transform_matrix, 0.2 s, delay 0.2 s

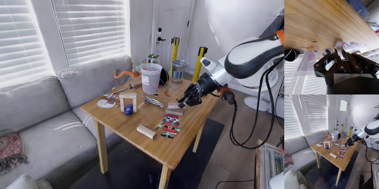R 491 47 54, 57 27 -78, -44 90 -1, 24. Camera 339 587 433, 47 -71 -53, -83 -56 1
matrix: -0.699 -0.437 0.566 0.491 -0.344 0.899 0.270 0.047 -0.627 -0.006 -0.779 0.054; gripper: 0.024

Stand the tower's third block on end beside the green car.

matrix: -0.793 -0.545 0.271 0.478 -0.516 0.839 0.176 -0.020 -0.323 -0.001 -0.946 0.084; gripper: 0.000
